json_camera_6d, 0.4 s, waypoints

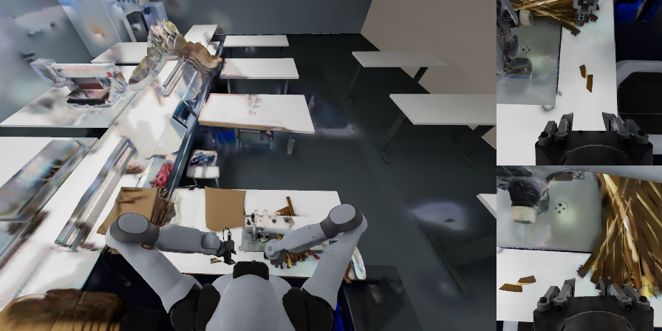R 137 548 1118, 5 53 85, 100 -7 -2, 37. L -75 538 1083, 36 60 71, 1 76 -65, 45. Camera 1266, -2 -65 -76
{"right": {"position": [0.137, 0.548, 1.118], "rotation": [-0.044, -0.848, 0.528, 0.998, -0.065, -0.022], "gripper": 0.037}, "left": {"position": [-0.075, 0.538, 1.083], "rotation": [0.933, -0.244, -0.266, 0.014, 0.759, -0.650], "gripper": 0.045}}

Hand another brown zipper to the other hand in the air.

{"right": {"position": [0.148, 0.539, 1.134], "rotation": [0.349, -0.815, 0.462, 0.928, 0.232, -0.292], "gripper": 0.037}, "left": {"position": [-0.075, 0.537, 1.083], "rotation": [0.933, -0.244, -0.264, 0.016, 0.761, -0.649], "gripper": 0.046}}
